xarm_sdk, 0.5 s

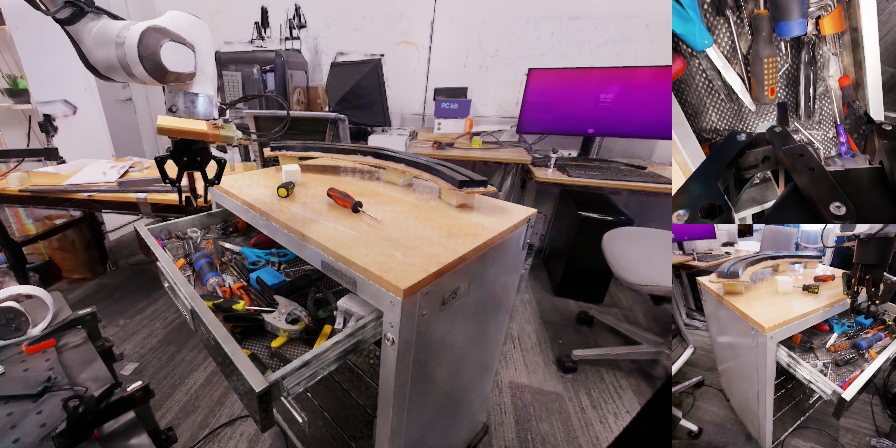R 450 205 23, -13 3 -99, -93 35 13, 42. Camera 177 -492 263, 66 64 -40, 69 -72 0
arm.set_servo_cartesian([450.2, 204.9, 23.4, 172.5, -1.1, -110.7])
arm.set_gripper_position(430)

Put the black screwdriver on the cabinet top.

arm.set_servo_cartesian([440.8, 225.1, -36.8, 172.2, -0.1, -111.2])
arm.set_gripper_position(422)
